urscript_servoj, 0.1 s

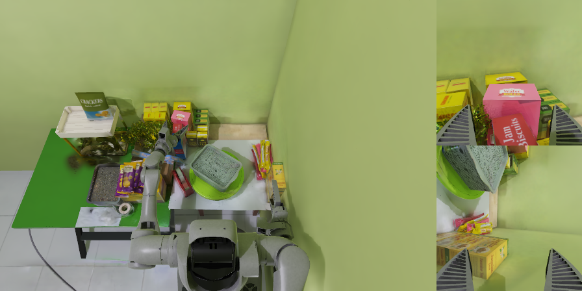R joints -144 17 14 -168 -81 19 3, 294 -254 308, 94 1 -34, 34 2 94, 119. L joints 44 13 -3 -101 -9 33 -17, 737 241 223, 93 -22 -28, -24 -97 0, 119. Camera -127 -32 1422, 51 2 -86, 1 -100 -2
servoj([-2.5173, 0.2896, 0.2508, -2.9299, -1.4084, 0.3388, 0.0441]) # right
rq_move(2) # right
servoj([0.7647, 0.2317, -0.0564, -1.7645, -0.1485, 0.5783, -0.2957]) # left
rq_move(2) # left

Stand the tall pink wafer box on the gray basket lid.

servoj([0.7496, 0.2283, -0.0499, -1.7379, -0.1447, 0.5655, -0.2936]) # left
